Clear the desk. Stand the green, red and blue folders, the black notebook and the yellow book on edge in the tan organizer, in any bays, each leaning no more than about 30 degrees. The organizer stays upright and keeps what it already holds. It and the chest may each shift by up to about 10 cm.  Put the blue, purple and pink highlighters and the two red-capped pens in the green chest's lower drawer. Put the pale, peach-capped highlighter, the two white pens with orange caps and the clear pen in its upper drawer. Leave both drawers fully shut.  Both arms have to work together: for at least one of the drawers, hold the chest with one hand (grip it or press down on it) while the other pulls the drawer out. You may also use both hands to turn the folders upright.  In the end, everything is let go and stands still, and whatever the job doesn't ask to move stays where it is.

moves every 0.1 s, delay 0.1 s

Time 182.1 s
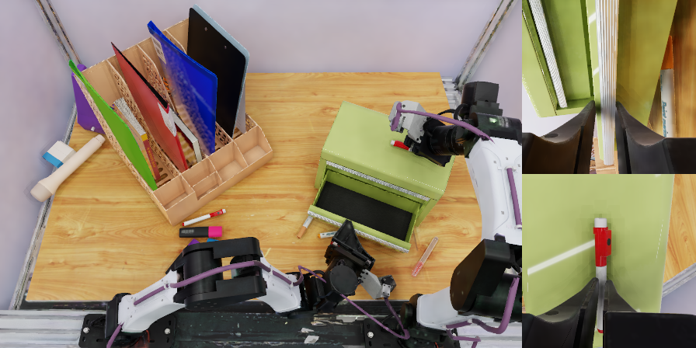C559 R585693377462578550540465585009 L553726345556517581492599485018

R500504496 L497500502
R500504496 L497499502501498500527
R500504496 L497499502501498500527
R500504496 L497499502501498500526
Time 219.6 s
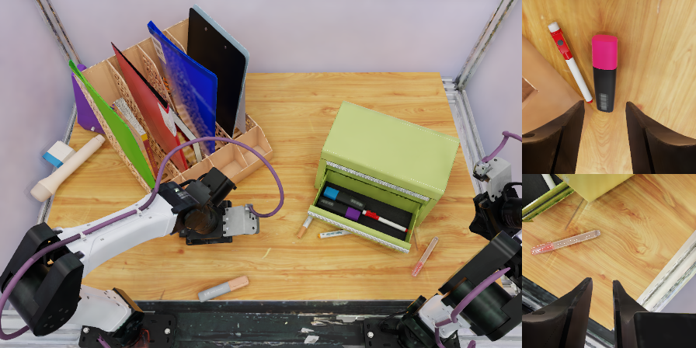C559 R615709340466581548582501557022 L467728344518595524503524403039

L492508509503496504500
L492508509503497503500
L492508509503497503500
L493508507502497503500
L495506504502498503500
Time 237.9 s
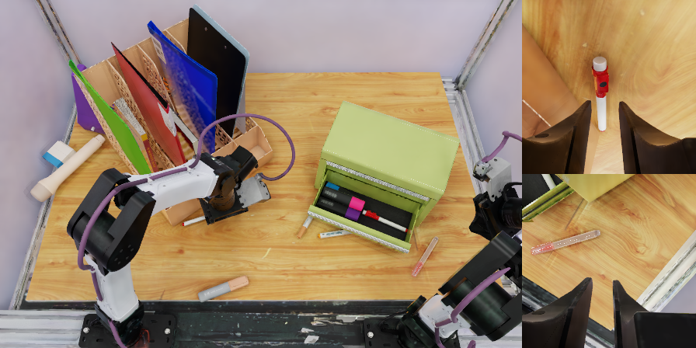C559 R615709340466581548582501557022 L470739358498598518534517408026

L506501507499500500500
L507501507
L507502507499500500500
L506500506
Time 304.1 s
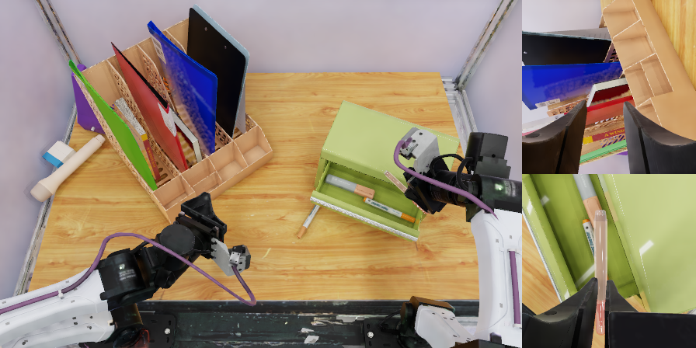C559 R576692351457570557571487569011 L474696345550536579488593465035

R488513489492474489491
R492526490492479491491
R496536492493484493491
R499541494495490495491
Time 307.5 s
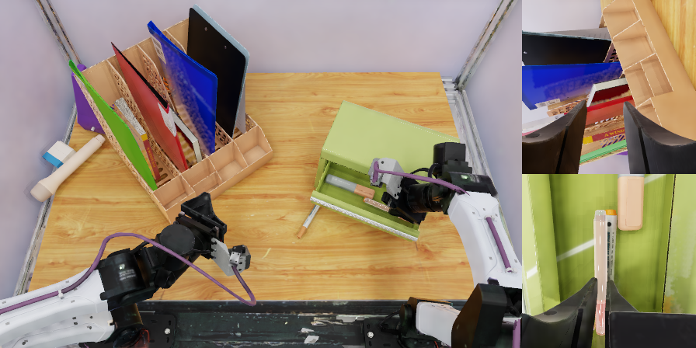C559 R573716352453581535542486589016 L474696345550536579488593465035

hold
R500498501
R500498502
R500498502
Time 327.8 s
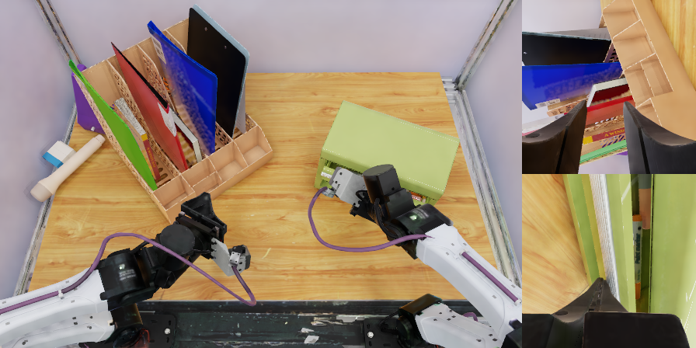C559 R569715358497574567544441567000 L474696345550536579488593465035

R495483527506495503500
R494481526507495503500
R495481526507496503500
R495481526508496504500
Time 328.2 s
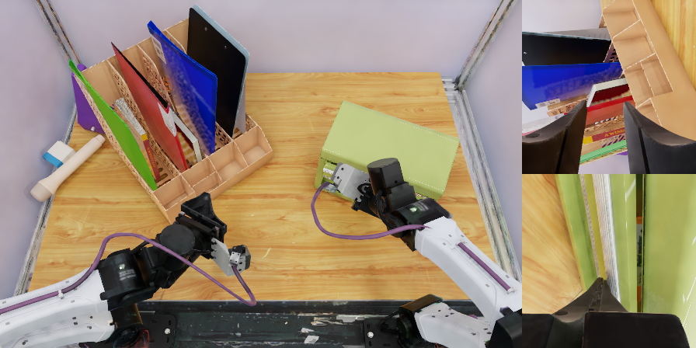C559 R570716361497575566543441568000 L474696345550536579488593465035

R496481526508496504500
R495481524508496503500
R494480521507496503500
R493480519507496503500
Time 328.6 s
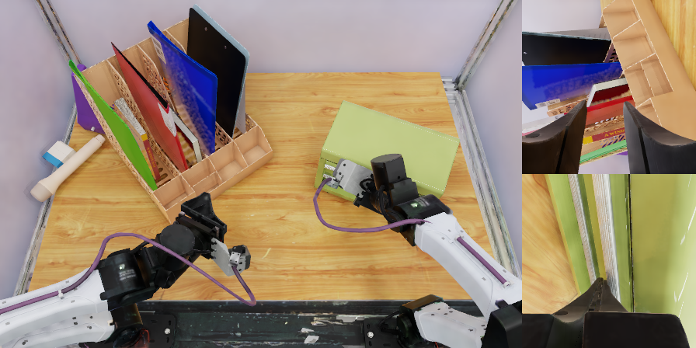C559 R571716363496574567544441568000 L474696345550536579488593465035

R493481518507496503500
R493481517507497503500
R493481517507497503500
R494482516507498503500
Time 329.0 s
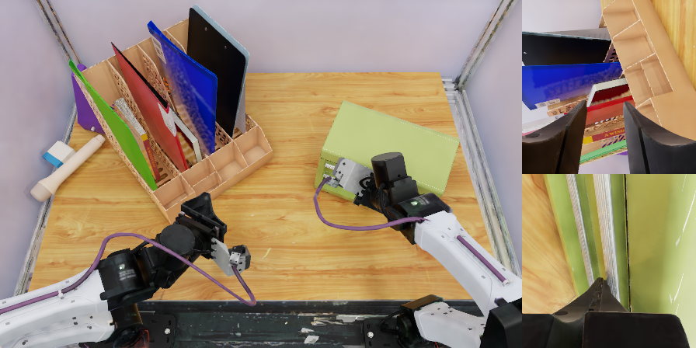C559 R570715365495574567543441569000 L474696345550536579488593465035

R496486512506498502500
R498491508504499501500
R499492507504500501500
R499491507504500501500
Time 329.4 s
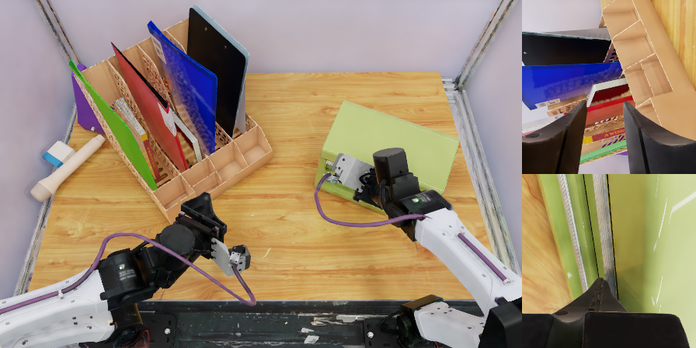C559 R569713366492573568543441569000 L474696345550536579488593465035

R500492507504501500500
R500492507504501500500
R494486494504501500500
R489480481504501500500
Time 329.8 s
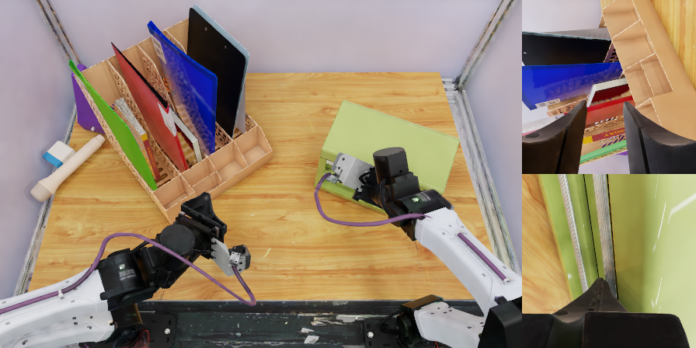C559 R569713367491573568543441569000 L474696345550536579488593465035

R489479478504501500500
R489474466502503500517
R492484454495504498517
R491490441487504496540
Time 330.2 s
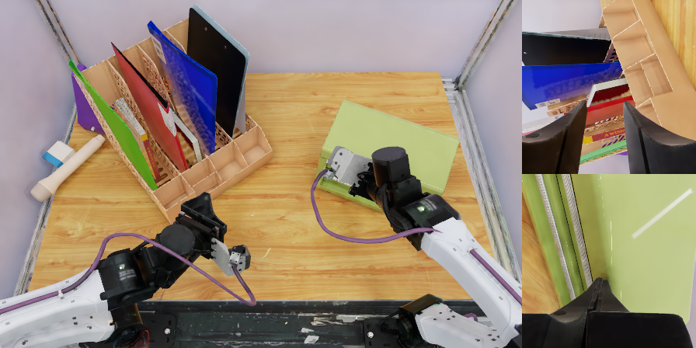C559 R563698366488560579544432558009 L474696345550536579488593465035

R494492433483504495540
R507508444481505493536
R518524456481506491516
R525540466481507488500
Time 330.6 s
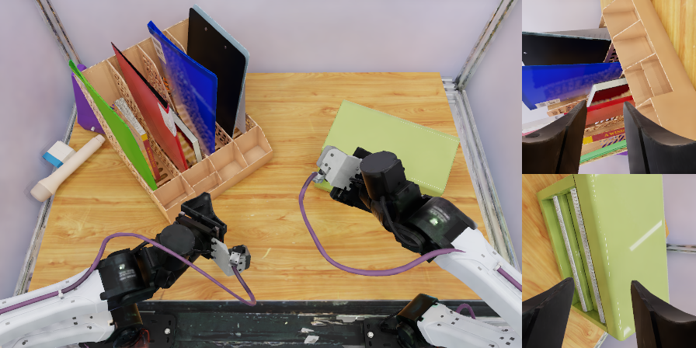C559 R554683357482555581546432557056 L474696345550536579488593465035

R523544471481505488500
R519540474483503489500
R517538476483502490500
R516536477484502490500
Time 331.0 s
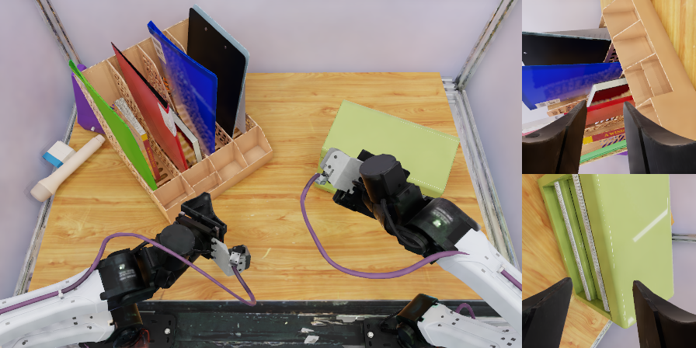C559 R556684355486559580548433557060 L474696345550536579488593465035

R515533479486501490500
R513528482488500491500
R509520486491500493500
R506511491494499495500
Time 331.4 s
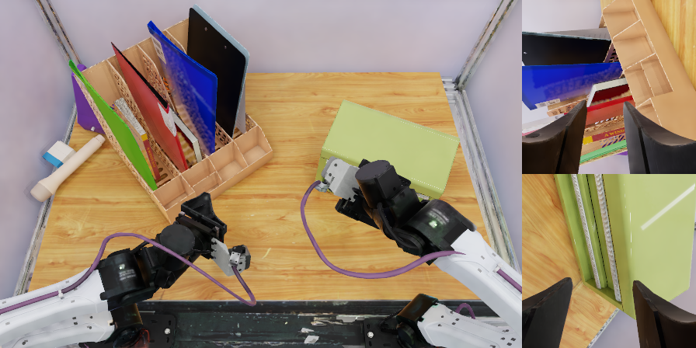C559 R559691351491566574546436562060 L474696345550536579488593465035

R503505494497499497500
R502503497
hold
hold
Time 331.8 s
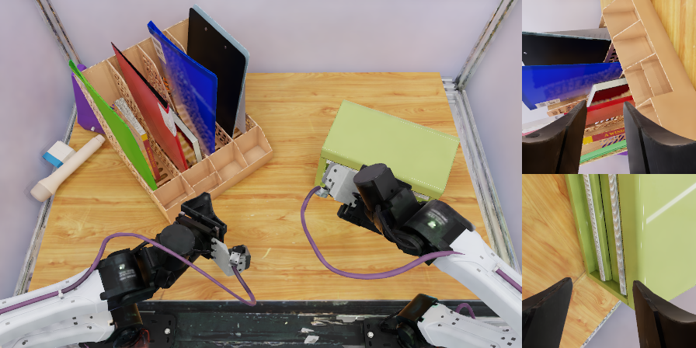C559 R560693349493569572544438565060 L474696345550536579488593465035

hold
R499498501
R499498501
R499498501
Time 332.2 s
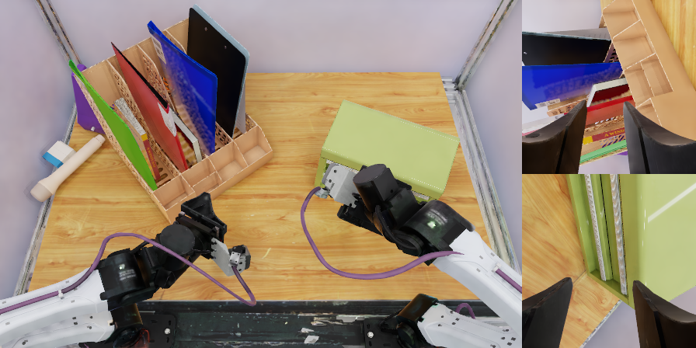C559 R561693349493570571543438565060 L474696345550536579488593465035

R500498501
hold
hold
hold
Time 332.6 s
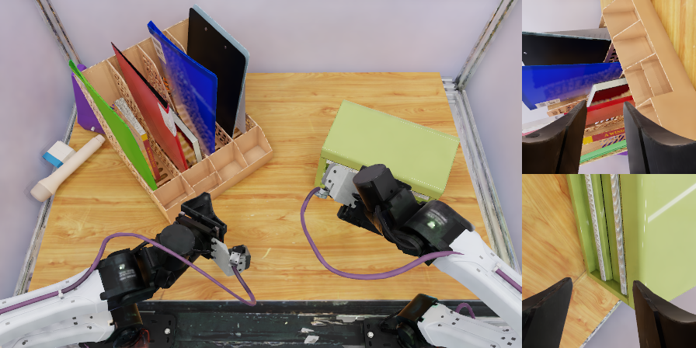C559 R560693349493570571543438565060 L474696345550536579488593465035

hold
hold
hold
hold
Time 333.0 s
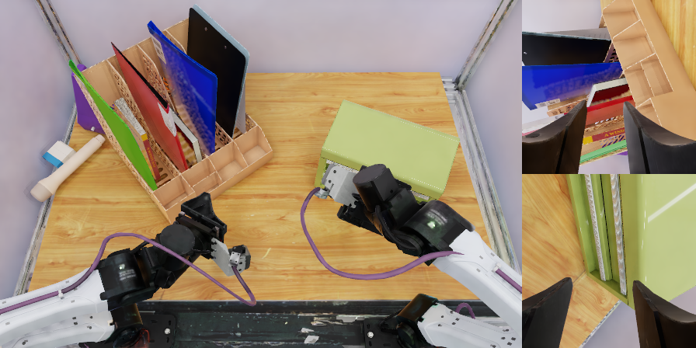C559 R561693349493570571543438565060 L474696345550536579488593465035

done
